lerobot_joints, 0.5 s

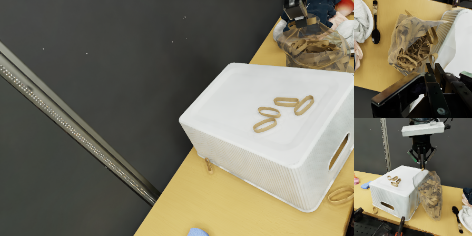R joints -11 -2 -6 -131 -7 133 -22, 499 -169 277, 3 -10 -99, -17 98 -10, 11. Camera 302 359 573, 69 -42 -59, -71 -53 -46
{"j1.pos": -11.0, "j2.pos": -1.6, "j3.pos": -6.1, "j4.pos": -131.1, "j5.pos": -6.9, "j6.pos": 133.5, "j7.pos": -22.1, "grip.pos": 13}

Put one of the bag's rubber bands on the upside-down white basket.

{"j1.pos": -10.4, "j2.pos": -0.4, "j3.pos": -5.4, "j4.pos": -129.7, "j5.pos": -7.0, "j6.pos": 133.1, "j7.pos": -20.9, "grip.pos": 0}
